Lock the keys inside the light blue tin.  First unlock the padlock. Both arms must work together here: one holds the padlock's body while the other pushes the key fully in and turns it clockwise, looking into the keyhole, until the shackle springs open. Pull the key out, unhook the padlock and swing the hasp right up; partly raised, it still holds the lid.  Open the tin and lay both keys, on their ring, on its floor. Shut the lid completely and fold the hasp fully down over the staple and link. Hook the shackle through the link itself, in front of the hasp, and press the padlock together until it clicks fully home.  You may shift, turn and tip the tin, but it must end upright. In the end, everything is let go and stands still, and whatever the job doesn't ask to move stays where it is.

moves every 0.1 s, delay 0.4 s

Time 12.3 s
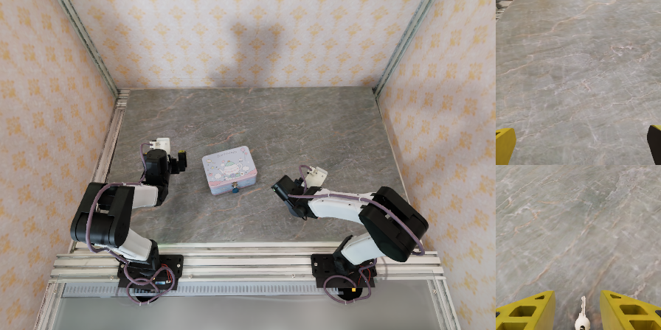C560 R551727360541560569585502448029 L423720392491548587600507507093

R504499495501504495500
R504500494501504495500
R504498496501503495500
R505495498501502495500
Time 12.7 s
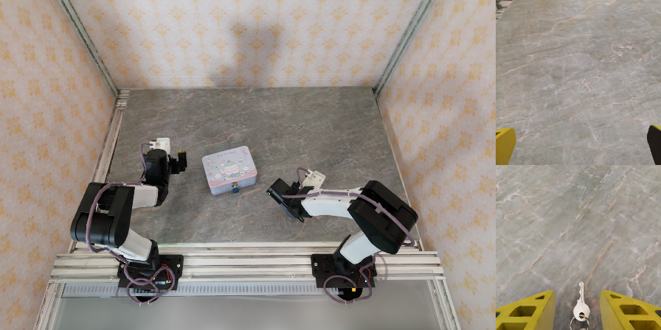C560 R550730358543562566583502444029 L423720392491548587600507507093

R506493499501502495500
R506493499501501494500
R506493499501501494500
R506494499501501494500
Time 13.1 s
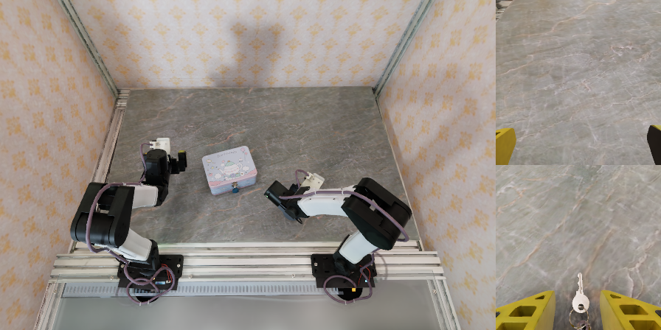C560 R550732357544562565581502442029 L423720392491548587600507507093

R505494499501501495500
R505495499501501495500
R504497499501500497500
R502499500
